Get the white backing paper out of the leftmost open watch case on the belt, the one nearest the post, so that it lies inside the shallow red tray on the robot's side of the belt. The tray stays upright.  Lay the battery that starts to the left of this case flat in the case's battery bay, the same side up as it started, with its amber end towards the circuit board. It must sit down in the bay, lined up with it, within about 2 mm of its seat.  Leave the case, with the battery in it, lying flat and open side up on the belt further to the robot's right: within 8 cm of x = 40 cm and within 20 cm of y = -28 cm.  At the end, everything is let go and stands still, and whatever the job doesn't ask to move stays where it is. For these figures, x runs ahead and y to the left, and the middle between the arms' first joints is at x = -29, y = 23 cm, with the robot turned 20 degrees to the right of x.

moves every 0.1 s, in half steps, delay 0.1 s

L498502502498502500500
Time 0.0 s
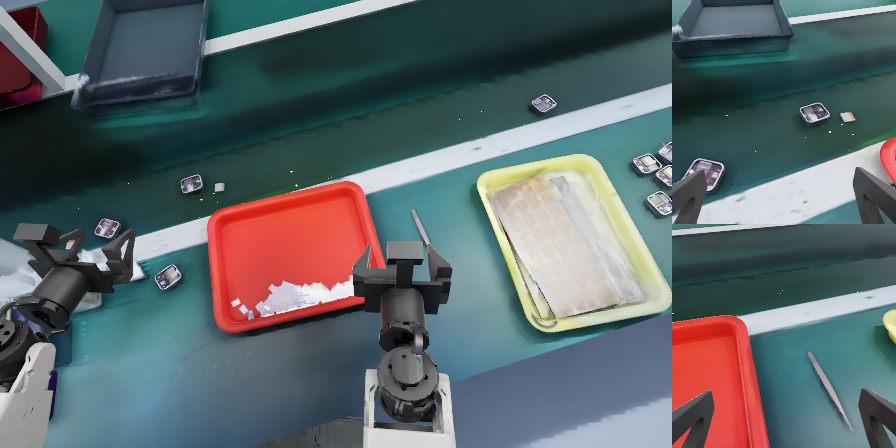C564 R514637306504538592600498496089e501622147 L393635315507536593600499493089e388623156

R504504498 L498506502496504500500
R502504498 L496508506494512500490
R504502498 L491510511492516503490
R502502500 L485512515490518505486
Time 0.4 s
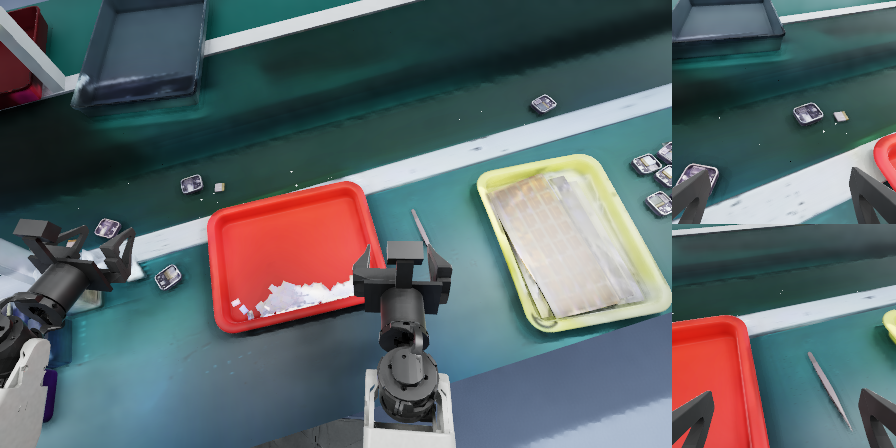C564 R514637306504538592600498496089e501622147 L393635316514539591599499485079e383623158

L487512517490518505492
L489510513492516503492
L491510509494512502500
L494510504494506502500
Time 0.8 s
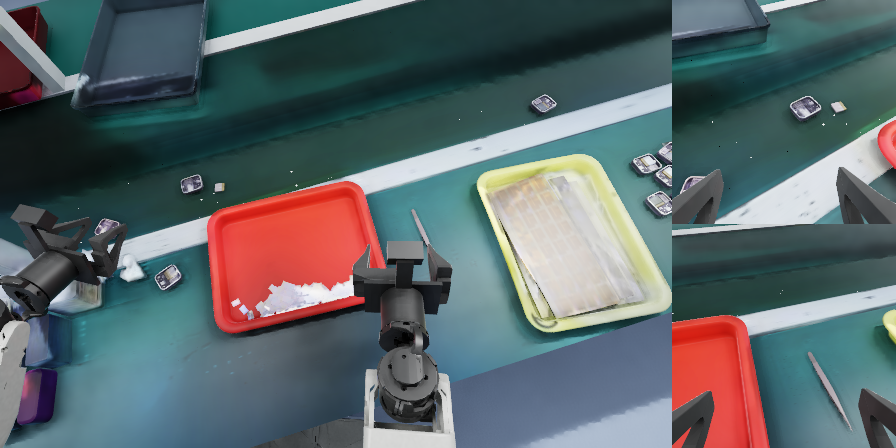C564 R514637306504538592600498496089e501622147 L391636319523543587597501474067e374624163

L496510500496504502500
L500506500
L502508498
L500508496
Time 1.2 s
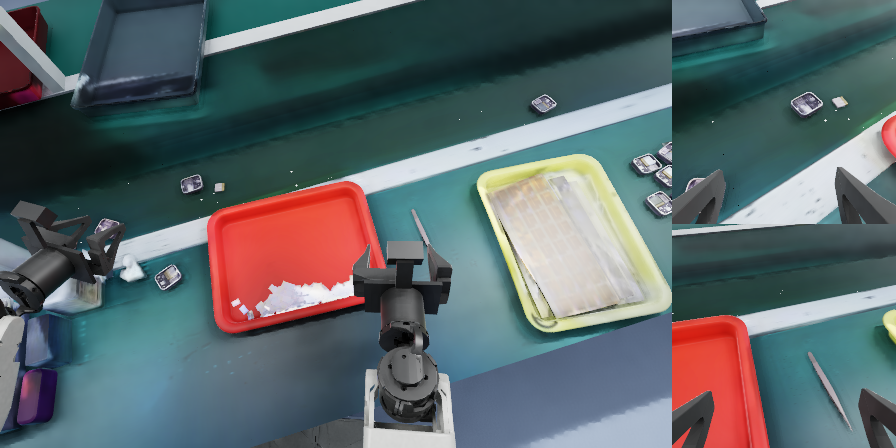C564 R514637306504538592600498496089e501622147 L390637320524544586596502473067e371624165

L500506496
L502506496
L502506498
L500504498
hold
L504500500e500500502
L510500503500504502500e498502506
L523496511502510504500e493504514
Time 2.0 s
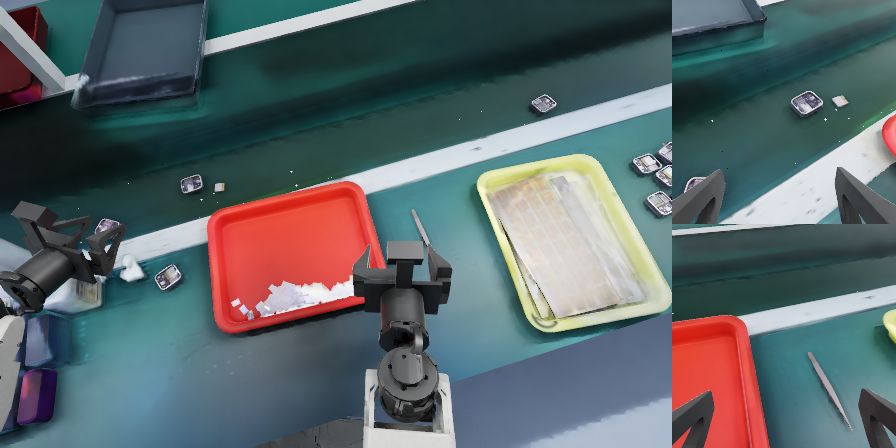C564 R514637306504538592600498496089e501622147 L391637320524545586596501472067e371624165

L533496516502516506500e486506525
L539492522505520510500e478506533
L544492525505524514500e474506540
L554494525505528516500e471506546
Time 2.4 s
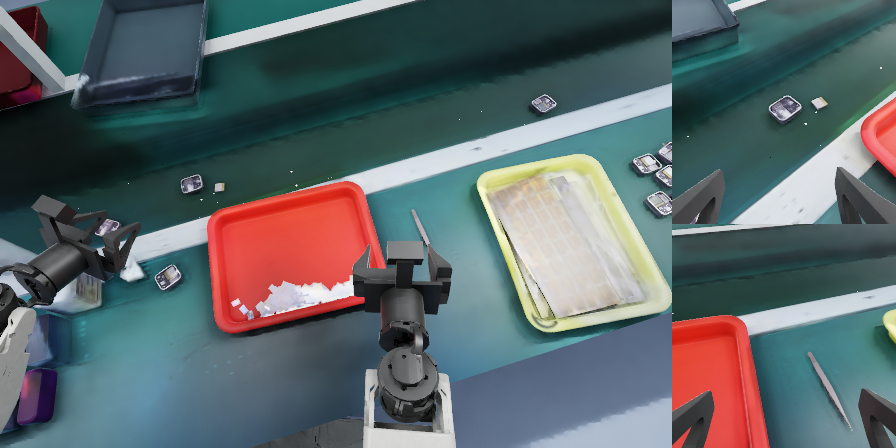C564 R514637306504538592600498496089e501622147 L398638322533545583592506461067e368625169

L556494525505530520500e467506552
L558498522507534522500e464504556
L556502523506536524500e462502563
L551508519504538528500e458500567
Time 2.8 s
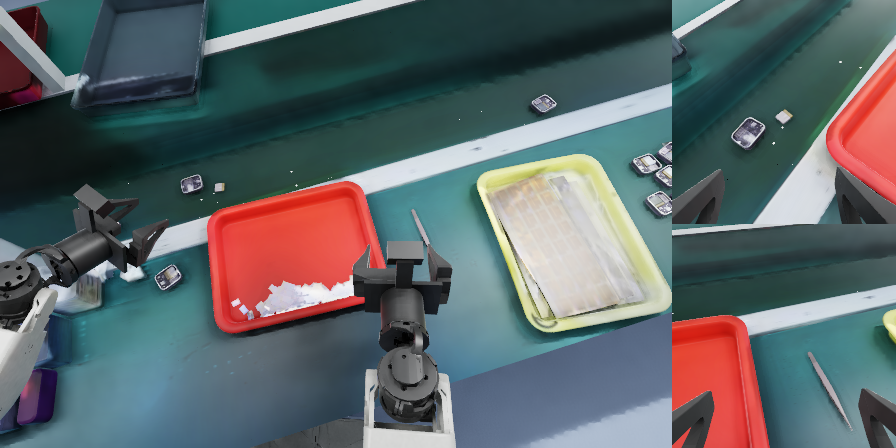C564 R514637306504538592600498496089e501622147 L411638325545548575579518441067e363626179

L547510517504540530500e456496571
L537516516502540534500e455492573
L527524512500538536500e453488575
L515526511500536538500e453484573
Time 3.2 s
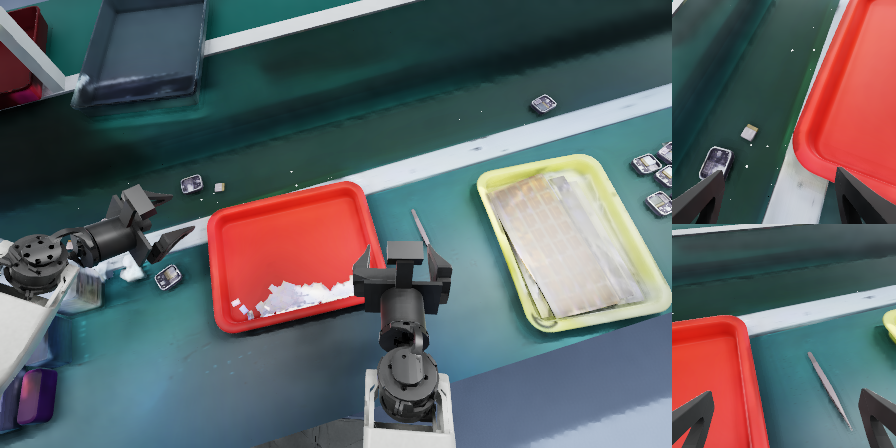C564 R514637306504538592600498496089e501622147 L422642326554559561553532422067e355625192

L499532510501536542500e451480573
L483536511499534544500e451476573
L467536512497532546500e451472573
L453534513495528548500e452470571
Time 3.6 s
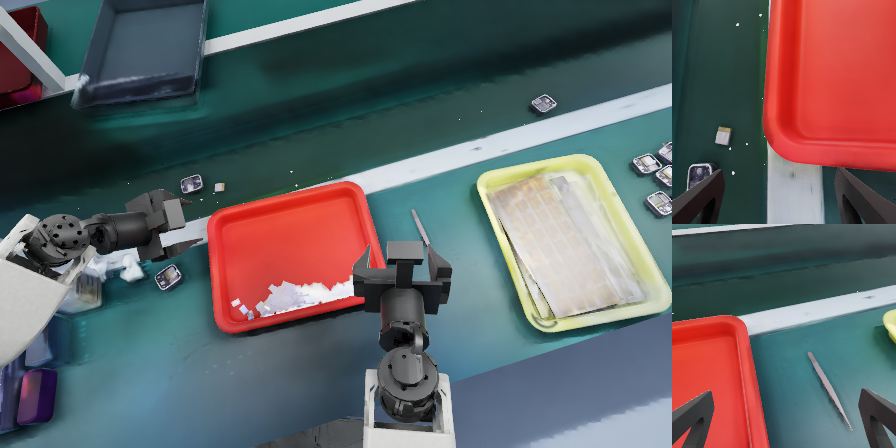C564 R514637306504538592600498496089e501622147 L423651325548575545520540411067e346621205

L439532516495526550500e454466567
L425528519495522550500e454464563
L413520522495518548500e456462559
L405514522493514549500e457460555
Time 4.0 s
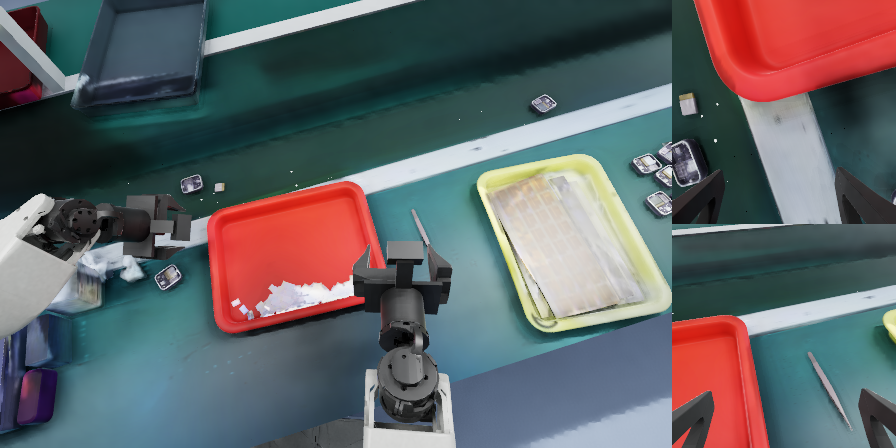C564 R514637306504538592600498496089e501622147 L412659326526591533490537408067e337615217

L399508522493512549500e459460551
L399500522495510544500e463460544
L399494522495506542500e464460538
L401490520497504540500e468462534
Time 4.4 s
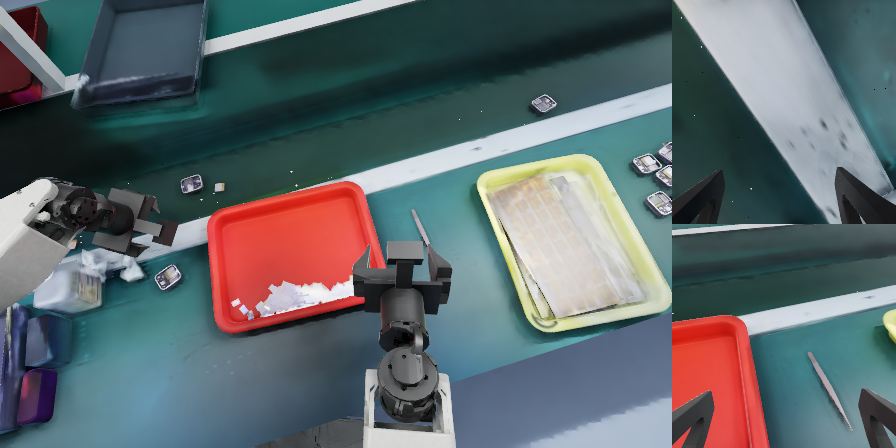C564 R514637306504538592600498496089e501622147 L390662328495597525471522407067e329607227

L409486520496502536500e472466530
L419482517496500532500e476470526
L429482517498500526500e479474521
L443482514499500522500e483478515
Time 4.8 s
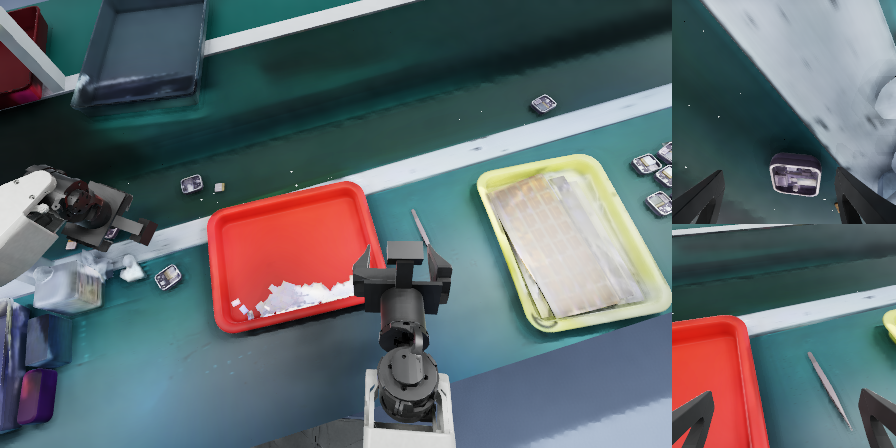C564 R514637306504538592600498496089e501622147 L376660330475594522466513407067e325601231

L456486509499500516500e487484511
L476492506501500510500e492490506
L490494505e496496502
L496498502
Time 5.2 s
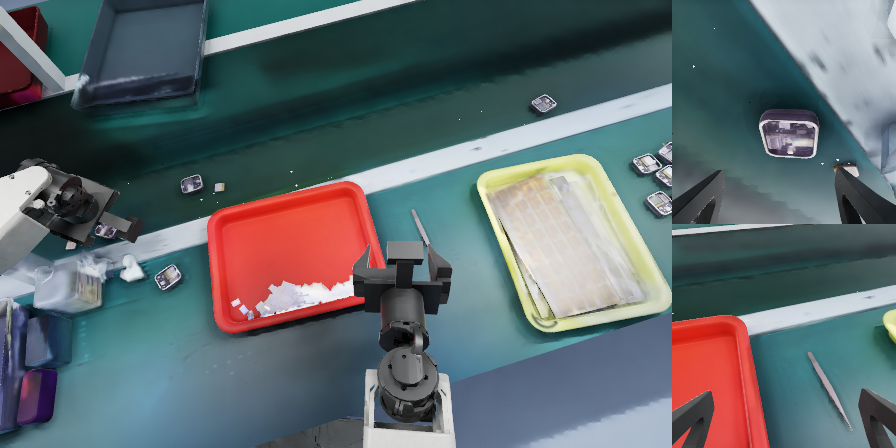C564 R514637306504538592600498496089e501622147 L369658331466592521465509407067e323599233

hold
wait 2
L500506502
L500512500500498504500
L504524498502498506500
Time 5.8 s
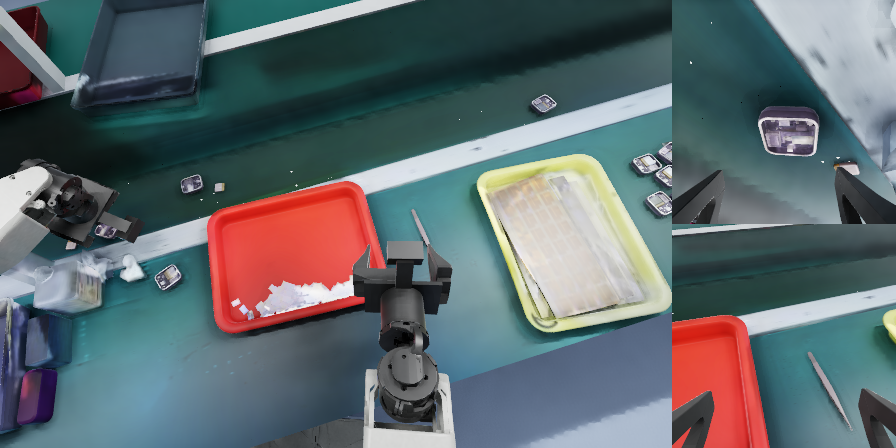C564 R514637306504538592600498496089e501622147 L368659332465591521465509407067e323599233

L510534495502496506500
L510534495e509504509
L508528497500498502500e505500510
L502512504
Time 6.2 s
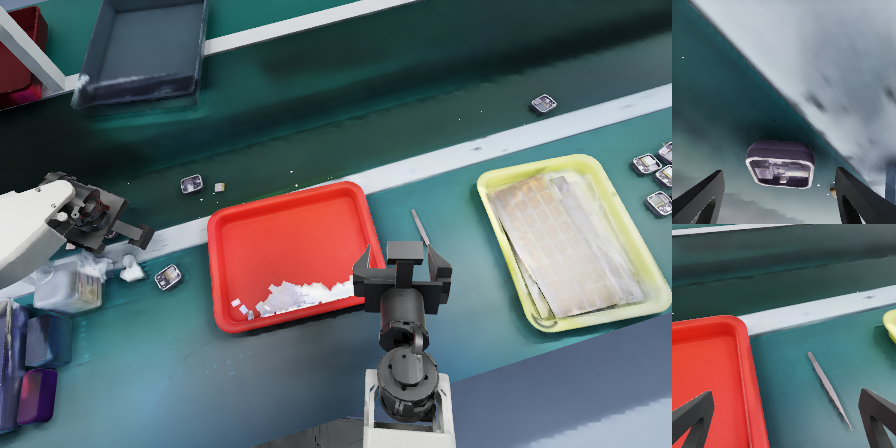C564 R514637306504538592600498496089e501622147 L370665331461590522467508406067e325600234

L500508504
L502504502500500500462
L502502500502500500462
L504502500500500500477
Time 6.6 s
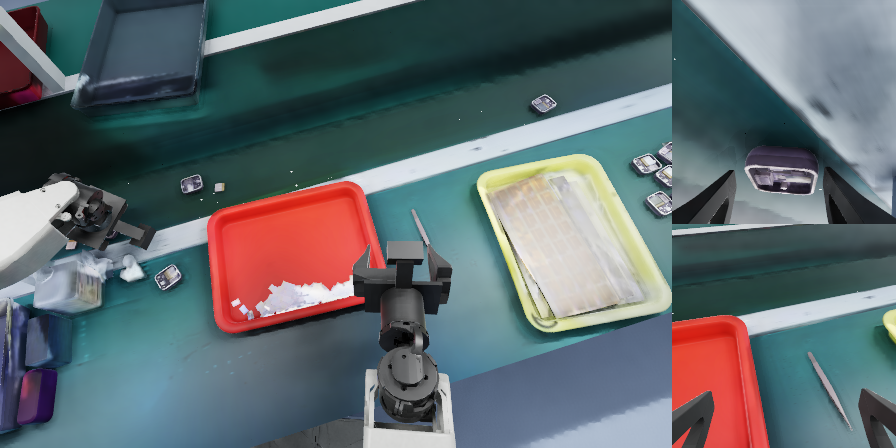C564 R514637306504538592600498496089e501622147 L369666331460589522467508406045e325600235

L504502500500500500493
L504500500500502500493
L502502498500502500493
L502496498
L500490500
L500478500
L500466500e481476513
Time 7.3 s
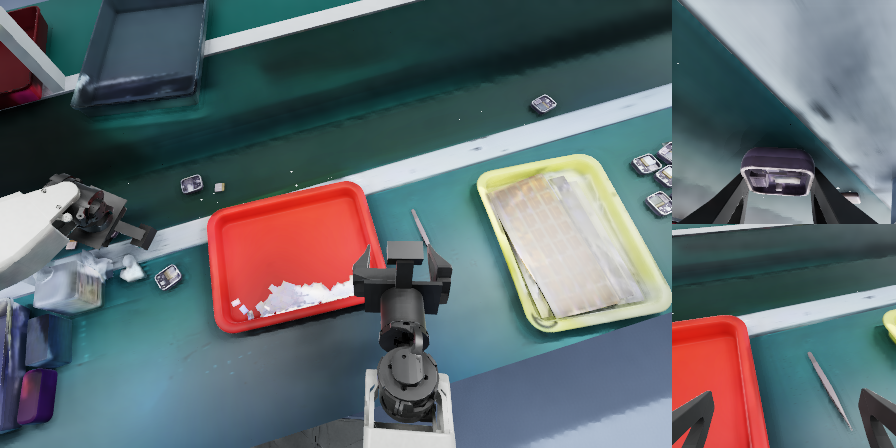C564 R514637306504538592600498496089e501622147 L369665331460589522467508406037e325600235

L498466504e479472515
L493468508
L493480508
L498490502
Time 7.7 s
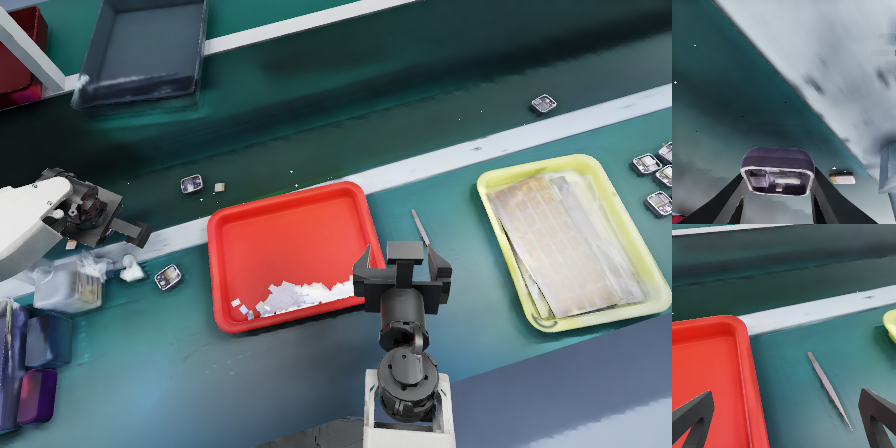C564 R514637306504538592600498496089e501622147 L370661331460589522466508406037e322596237

L498496500
L498496502
L498496500
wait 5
L514496499497498492490
L526492498495500486490
L562482494492500474490
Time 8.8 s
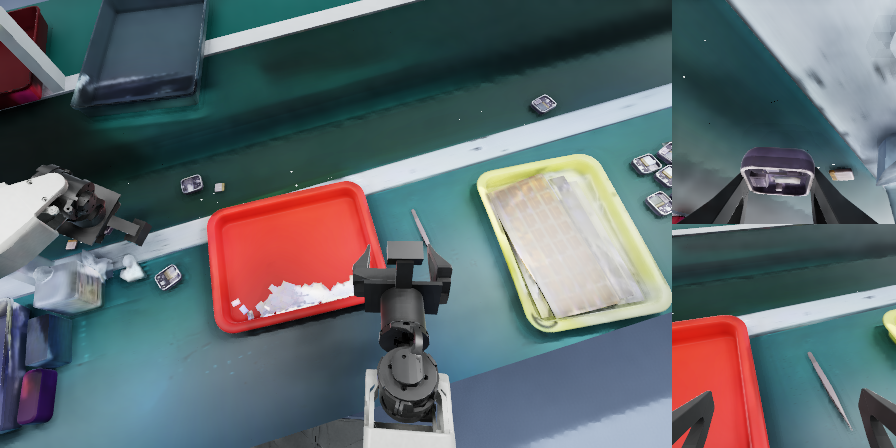C564 R514637306504538592600498496089e501622147 L371659331464591520468508406037e323596237

L591478488488502463490
L623472486483502451490e521510519
L631470484481502447490e525512520
L628462490483504447490
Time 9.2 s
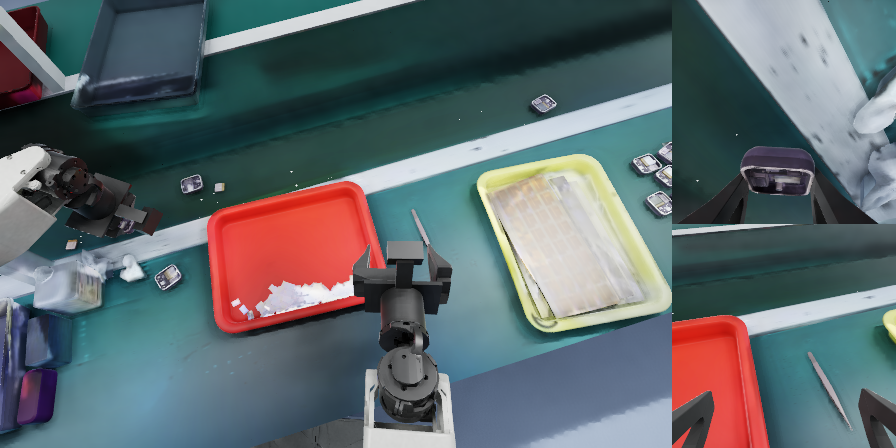C564 R514637306504538592600498496089e501622147 L389655327490599510470506405037e325598239

L630458494485502447490
L635468485482500445490
L637478479480500445490e553538507
L633494478478494441490e556544490
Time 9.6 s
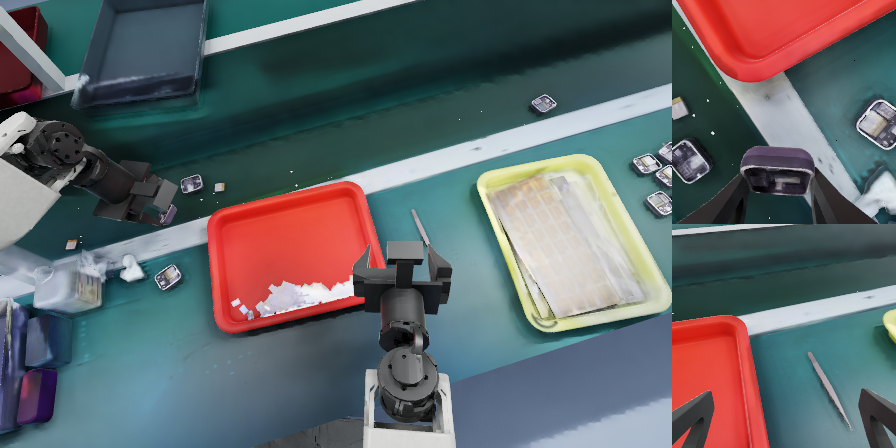C564 R514637306504538592600498496089e501622147 L414646326528596498473506404037e334604241

L623498484480486439490
L617512485482478437490
L622526472482476435490
L620536464484478437490
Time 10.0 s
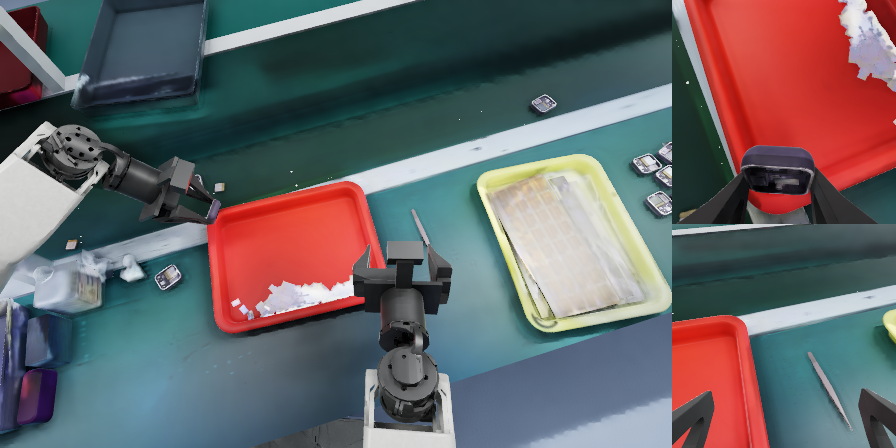C564 R514637306504538592600498496089e501622147 L437643325567574494486505401037e346614235

L610534469486478441490
L597526476491482448490
L585522483495482452490
L571518487497484460490
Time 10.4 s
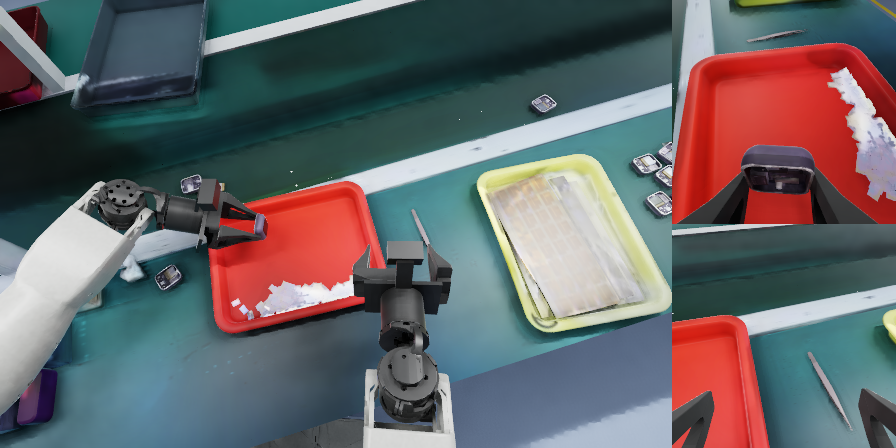C564 R514637306504538592600498496089e501622147 L457648320591543501501501400037e363626221

L563518488498486464490
L549516487498490474490
L538514494499492480490
L526508496499494486490
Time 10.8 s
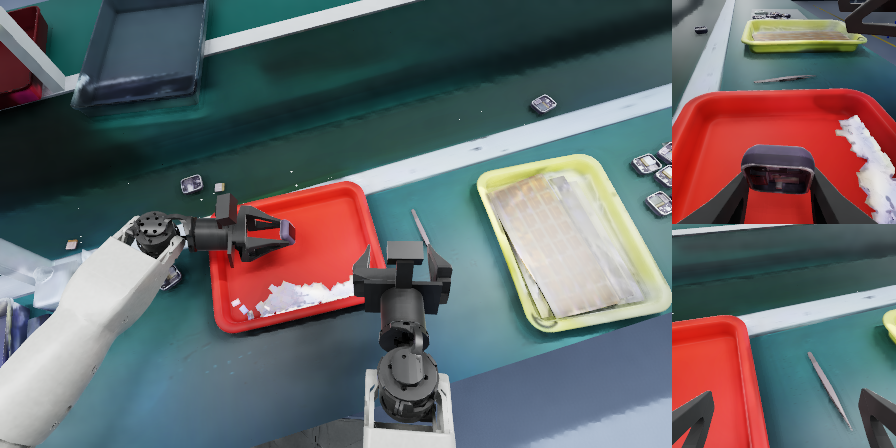C564 R514637306504538592600498496089e501622147 L469652318598520509509499400037e375630213

L516504501501494490490
L506502502
L504504500
hold
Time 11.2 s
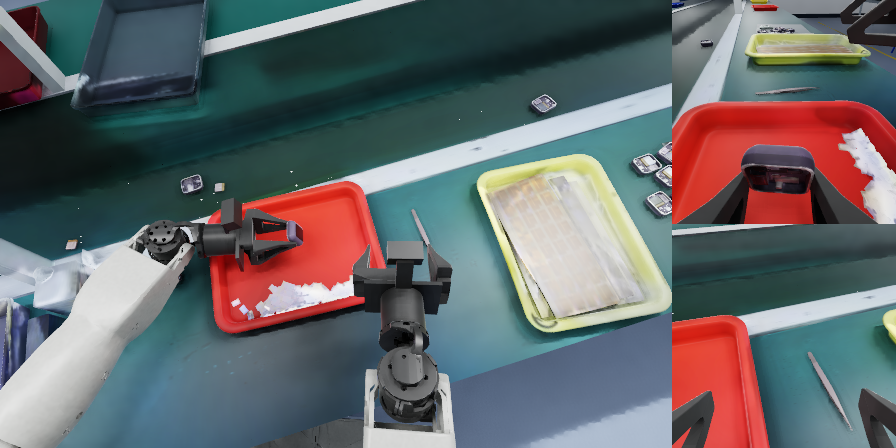C564 R514637306504538592600498496089e501622147 L471651318598516511512499401037e378631211

hold
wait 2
L498494502500500496490
L494490500501500492490
L484478503503498484490
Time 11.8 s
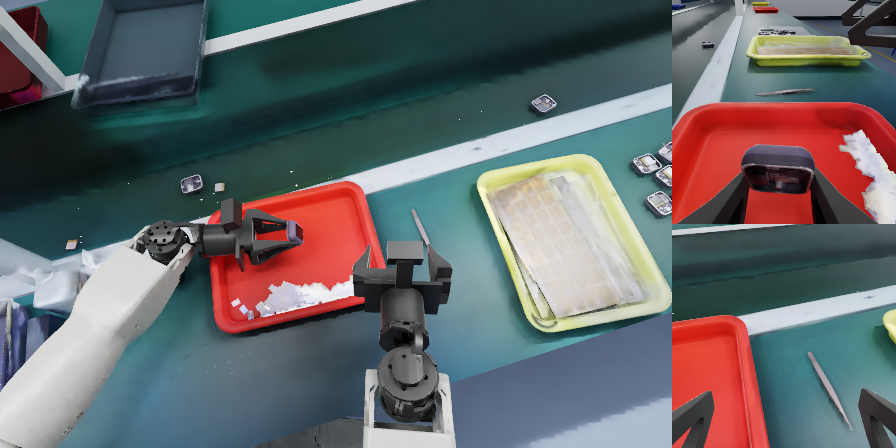C564 R514637306504538592600498496089e501622147 L470650319598513512512499401037e378631211

L480472501505498478490
L478468499504498474490
L478468499504498474490
L484478501503498480490
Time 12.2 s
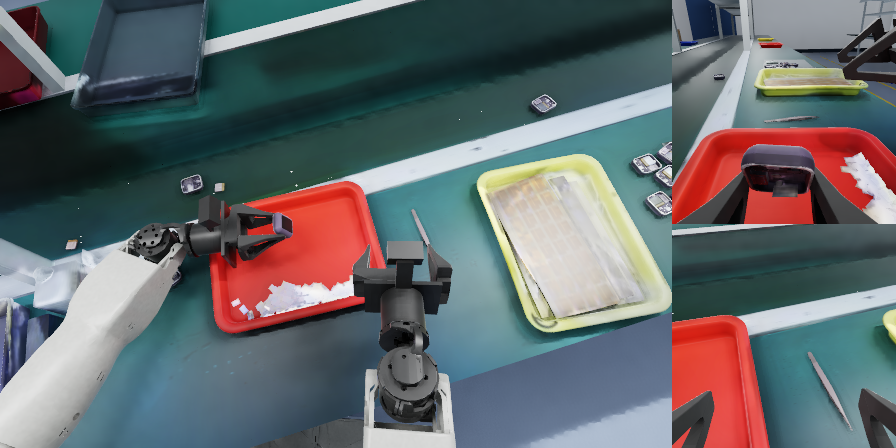C564 R514637306504538592600498496089e501622147 L466644320599498514514501401037e379631209

L492488501503500488490
L498496498
hold
hold
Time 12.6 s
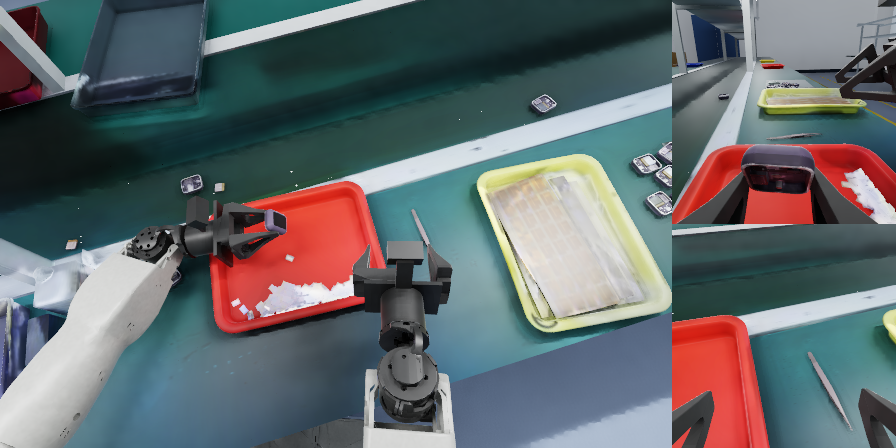C564 R514637306504538592600498496089e501622147 L464642320599490514514501401037e381631209

hold
L500494498
L502490498
L502484502498502504490
L502476506499504508490
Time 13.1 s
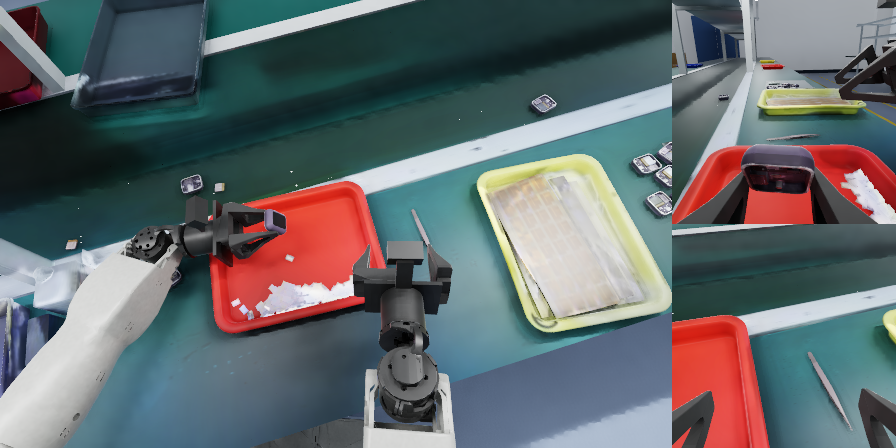C564 R514637306504538592600498496089e501622147 L464641319599490513514500401037e380631210

L507482516499510522490
L510490527500516534490
L510494537501520544490
L511496543503522546490
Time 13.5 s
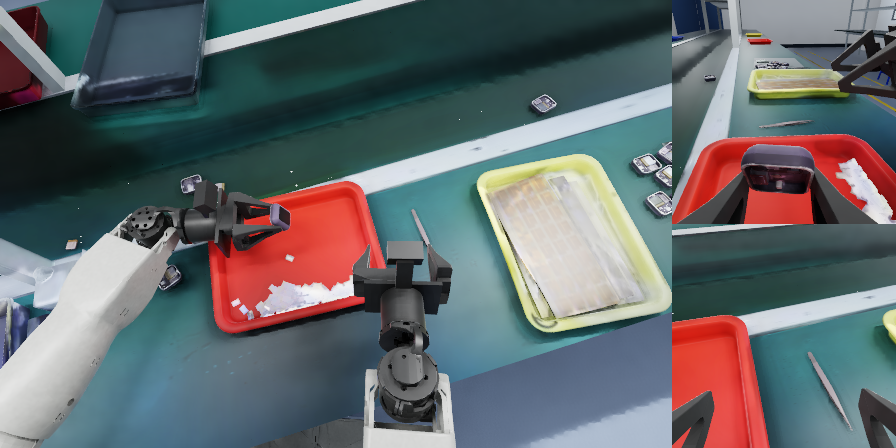C564 R514637306504538592600498496089e501622147 L467640322600507506506499400037e377630216

L511500545505524548490
L511502547507524548490
L509506548509522550490
L509504546509520546490
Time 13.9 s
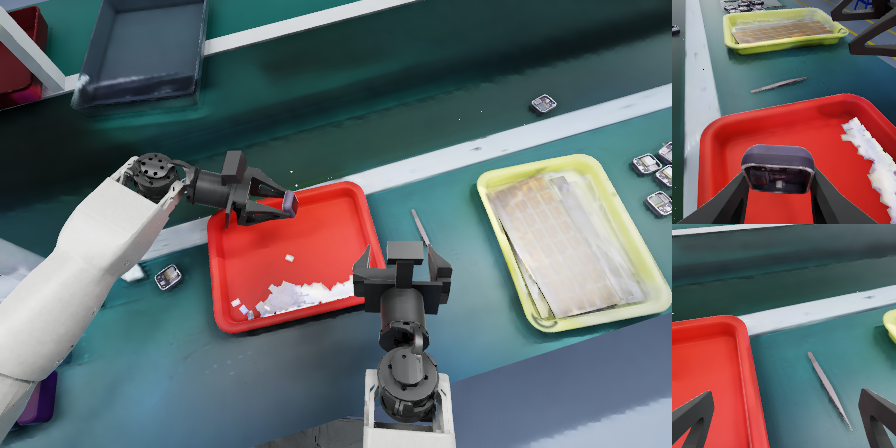C564 R514637306504538592600498496089e501622147 L470641328592538490489501401037e373624235

L502500538508514532490
L505498540510514531490
L506510536511520541490
L513514541515524549490
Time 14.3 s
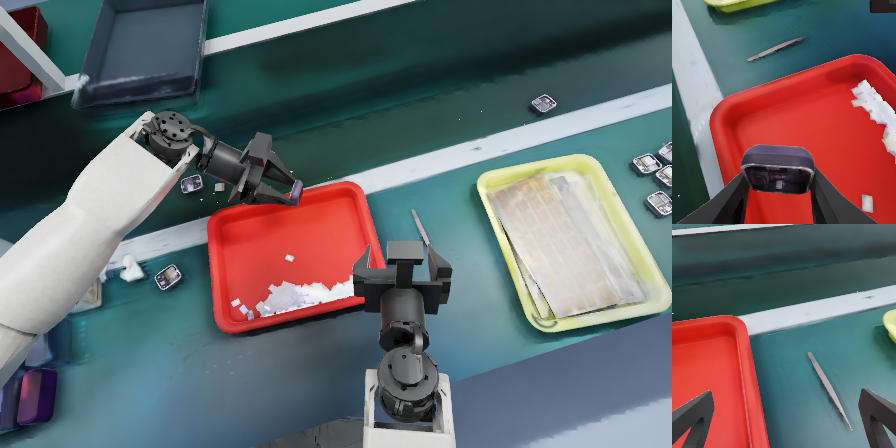C564 R514637306504538592600498496089e501622147 L471644334578561482476501403037e373617251

L515496553519524547490
L518494557523524547490
L518496557525526549490
L518502559529528548490e546430587
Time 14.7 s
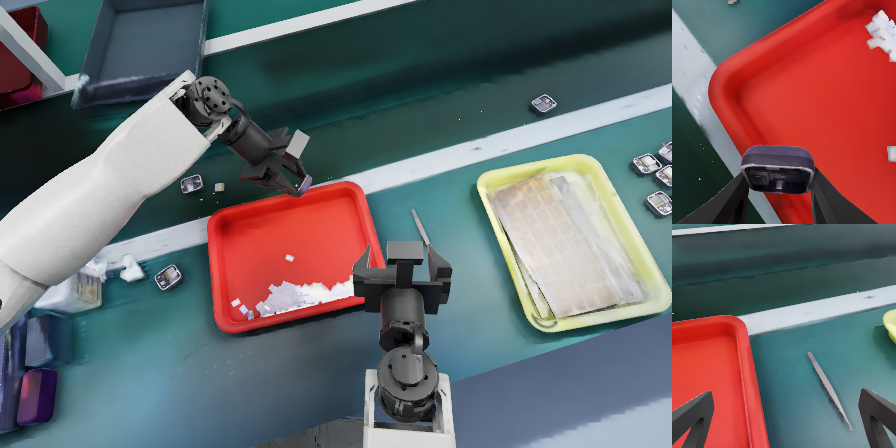C564 R514637306504538592600498496089e501622147 L473647341551584479460502408037e378607267

L518502563531528546490e551428581
L513504573533530546490e559428574
L511504585535532546490e568430566
L512504595539534540490
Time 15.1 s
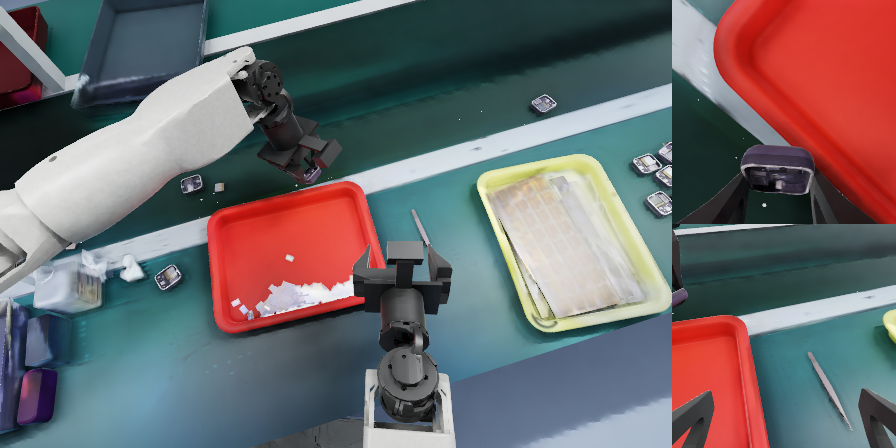C564 R514637306504538592600498496089e501622147 L475651351518598490442502419037e388595280

L514508597538534536490
L510516596538532534490
L506522596538532534490
L509524584536530526490
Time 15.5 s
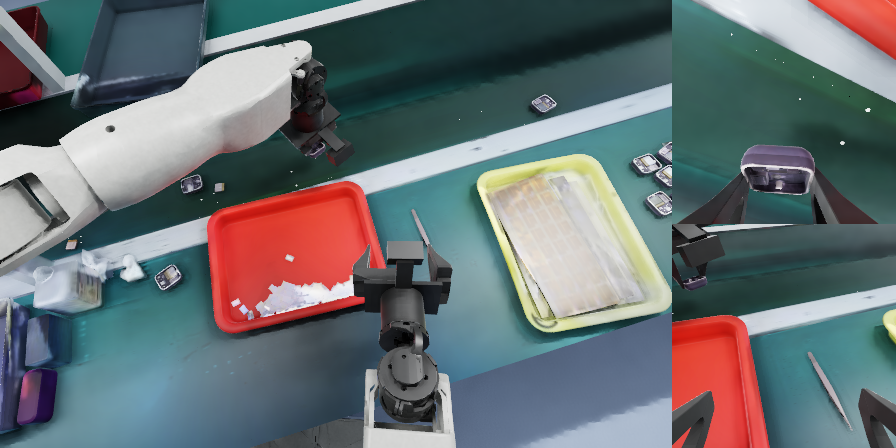C564 R514637306504538592600498496089e501622147 L476655371492598516423505436037e402585288

L511524573533526520490
L505526554523518515490
L502530538517512511490
L503526518508506505490
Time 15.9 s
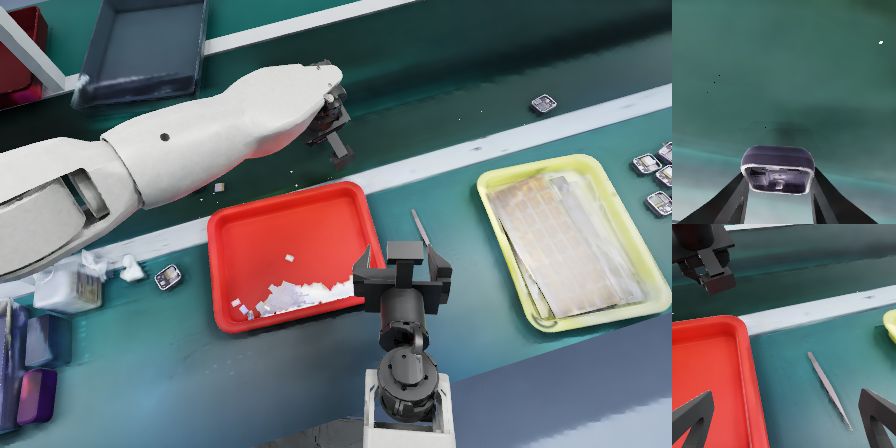C564 R514637306504538592600498496089e501622147 L477662383484592537413505451037e412582288

L500522506
L500514500
L502510500
L502504500502500500515
